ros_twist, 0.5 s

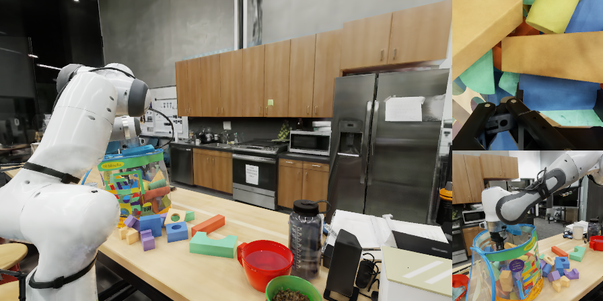R 520 443 146, 8 -4 -100, -92 38 -9, 70. Camera -173 -480 457, 85 51 -16, 51 -86 -2

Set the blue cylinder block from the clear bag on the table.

twist: {linear: {x: -0.007, y: 0.002, z: 0.120}, angular: {x: 0.00, y: 0.00, z: 0.00}}
gripper: {position: 0.031}
